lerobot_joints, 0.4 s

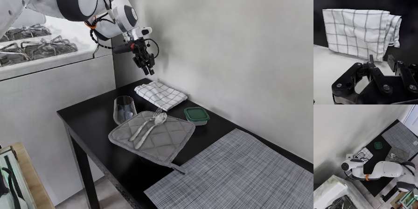R joints 25 56 9 -65 -36 117 43, 710 309 87, 21 -34 -92, -2 94 -35, 35. Camera 111 -406 510, 56 62 -55, 75 -66 2
{"j1.pos": 24.6, "j2.pos": 56.5, "j3.pos": 8.9, "j4.pos": -64.7, "j5.pos": -36.3, "j6.pos": 116.8, "j7.pos": 43.2, "grip.pos": 41}

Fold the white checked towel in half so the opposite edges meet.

{"j1.pos": 24.3, "j2.pos": 57.7, "j3.pos": 8.7, "j4.pos": -65.7, "j5.pos": -36.7, "j6.pos": 118.8, "j7.pos": 43.8, "grip.pos": 41}
